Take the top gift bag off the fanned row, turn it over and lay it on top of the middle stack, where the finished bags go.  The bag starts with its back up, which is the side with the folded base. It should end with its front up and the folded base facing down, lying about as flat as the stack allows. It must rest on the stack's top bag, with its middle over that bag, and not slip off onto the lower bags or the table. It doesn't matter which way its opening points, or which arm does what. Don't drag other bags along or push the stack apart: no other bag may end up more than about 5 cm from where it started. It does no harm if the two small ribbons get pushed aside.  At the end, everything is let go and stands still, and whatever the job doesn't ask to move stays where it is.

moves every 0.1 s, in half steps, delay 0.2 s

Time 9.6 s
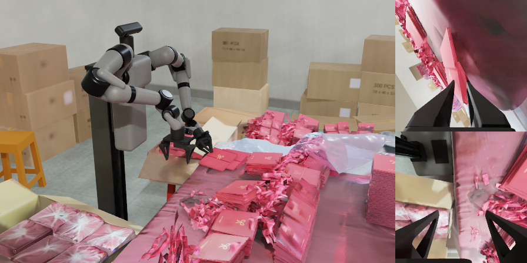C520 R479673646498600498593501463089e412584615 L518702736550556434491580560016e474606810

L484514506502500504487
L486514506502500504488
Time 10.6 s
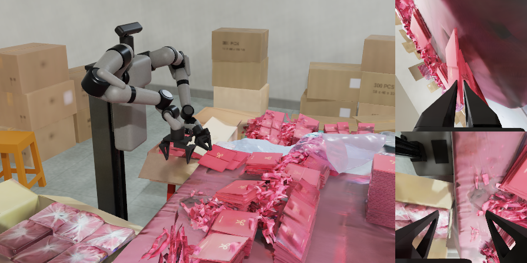C520 R479673646498600498593501463089e412584615 L515694733548558434488579560010e473599812

L532404472484496512492
L533424450480502516493
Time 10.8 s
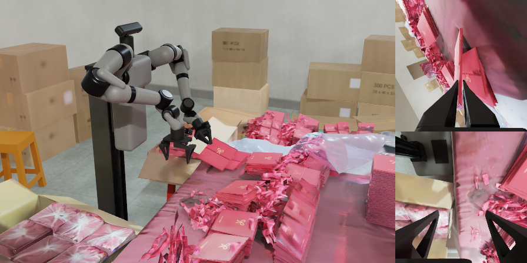C520 R479673646498600498593501463089e412584615 L516687733548558434483580558009e472593812

L537452433478510512493
L535466419478514510493
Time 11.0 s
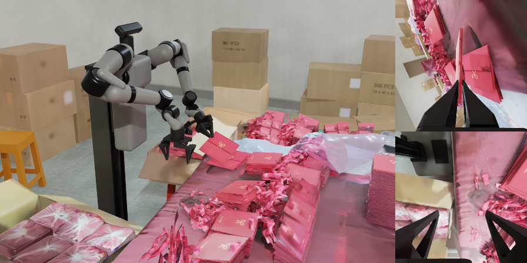C520 R479673646498600498593501463089e412584615 L518680731544558432477581554008e471588813

L527480424480514510493
L525476422480514510493
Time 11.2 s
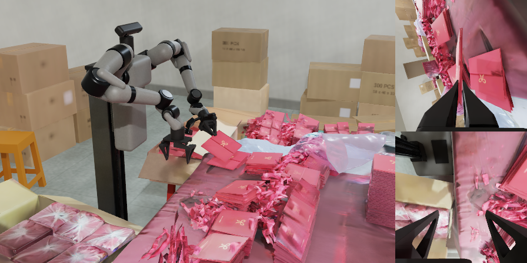C520 R479673646498600498593501463089e412584615 L521677724537556426473583549007e473590812

L529476420480516510493
L529474418478516508493
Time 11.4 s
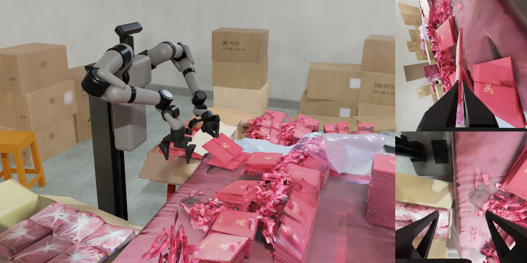C520 R479673646498600498593501463089e412584615 L523676717531554421471584546007e476594810

L519478446486508504493
L513480454488506504493
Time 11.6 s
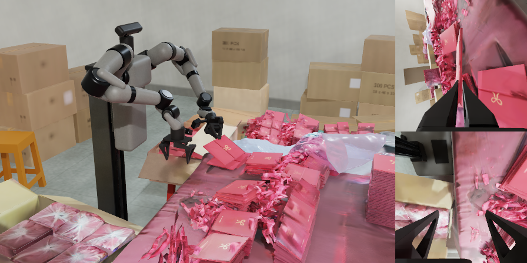C520 R479673646498600498593501463089e412584615 L525676712525551418470585543007e478597809

L515480452486508504493e512540488
L521478450486508504493e514544486
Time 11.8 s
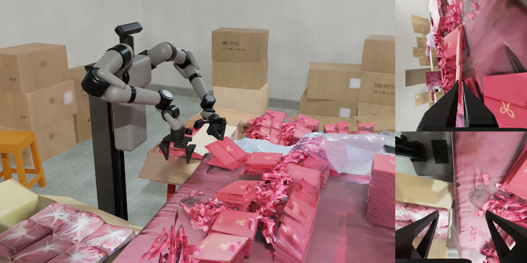C520 R479673646498600498593501463089e412584615 L526675708522549416469586541007e480601807

L509486458488508506493
L504492466490506506493
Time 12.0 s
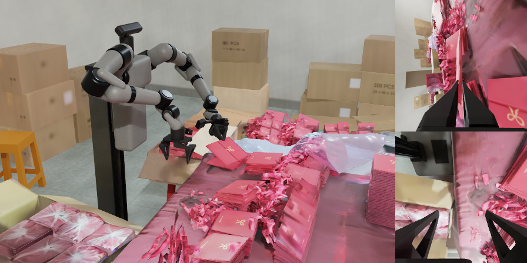C520 R479673646498600498593501463089e412584615 L529673703519545413469587538007e481605805

L512482470490504502493
L512480474492502500494
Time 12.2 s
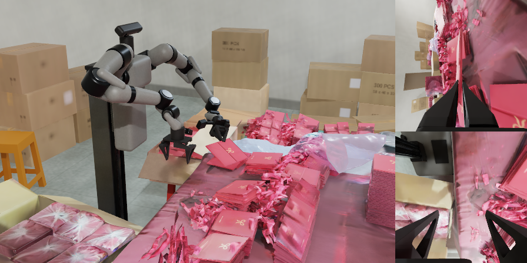C520 R479673646498600498593501463089e412584615 L528675701515545412467586538007e482607805

L510482478494502500494
L510482478492502500494
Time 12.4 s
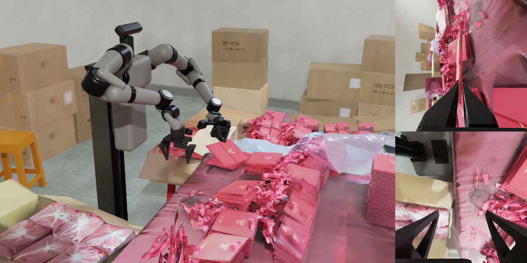C520 R479673646498600498593501463089e412584615 L529674699514543411466586537007e483609803

L512480478492502498494
L510480478492502498494
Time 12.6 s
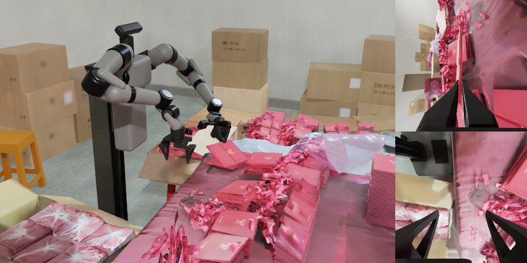C520 R479673646498600498593501463089e412584615 L529674698512543410465586536007e483610803

L508482478494502500494
L510484484
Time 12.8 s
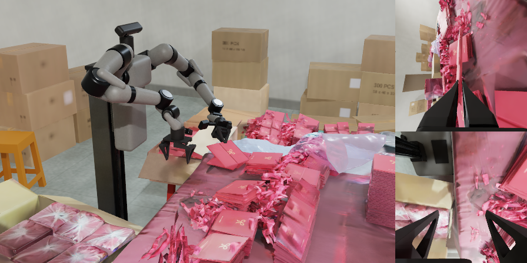C520 R479673646498600498593501463089e412584615 L529674697512542410465587536007e484611802

L508482486494502498494
L508480490494502498494
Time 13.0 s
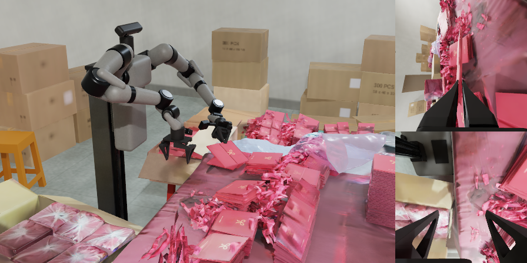C520 R479673646498600498593501463089e412584615 L529674696511542410465586536007e484611802

L510480490
L508482490
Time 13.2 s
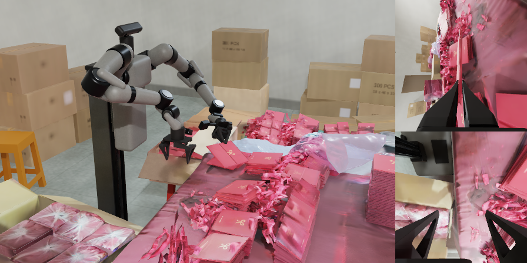C520 R479673646498600498593501463089e412584615 L529674696510542410465586536007e484612801

L508482490
L506486492
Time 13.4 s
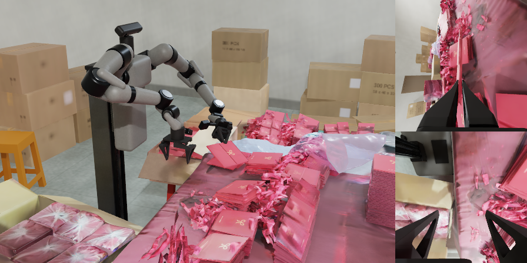C520 R479673646498600498593501463089e412584615 L530674696510541409465587535007e484612801

L504490494
L502494496
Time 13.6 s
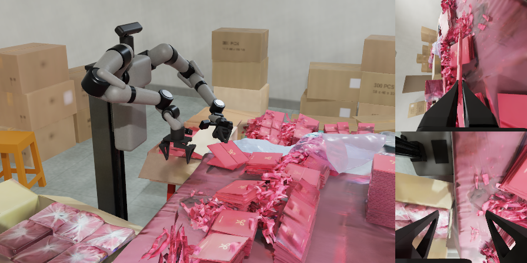C520 R479673646498600498593501463089e412584615 L530673696510540409465587535007e484612801

L502496498
L502496498
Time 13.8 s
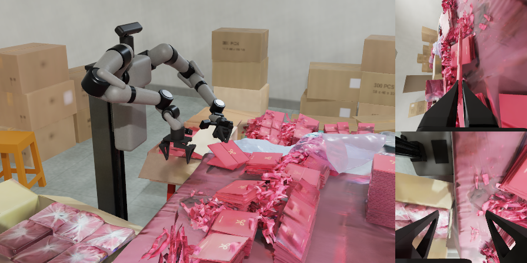C520 R479673646498600498593501463089e412584615 L530673695510540409465587534007e484612801

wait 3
L500498500496490522494
L500498500495480544494
L496508502495472568494
L494510504493466584494
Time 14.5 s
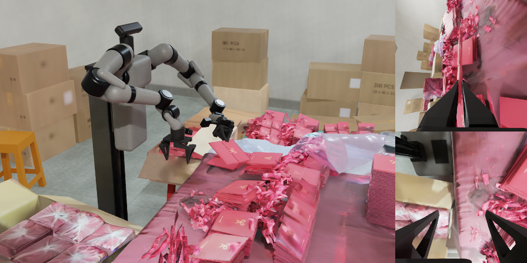C520 R479673646498600498593501463089e412584615 L531671694511537408450582527007e484612801

L496512508493462594494
L494512508493462600494
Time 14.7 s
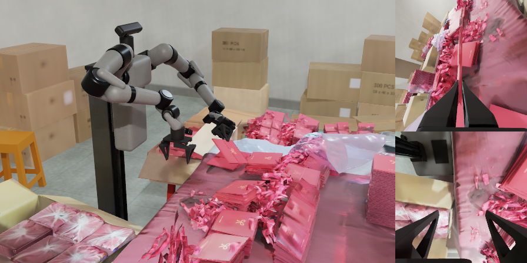C520 R479673646498600498593501463089e412584615 L531671693512537408424563516007e484612801

L494510508491462602494
L492506508489460600494
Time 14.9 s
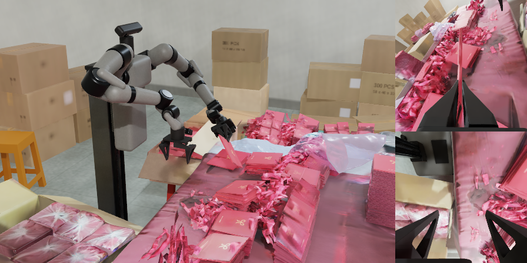C520 R479673646498600498593501463089e412584615 L532671694512538408405531501007e484611802

L492506506491462598494
L490508504491464596494
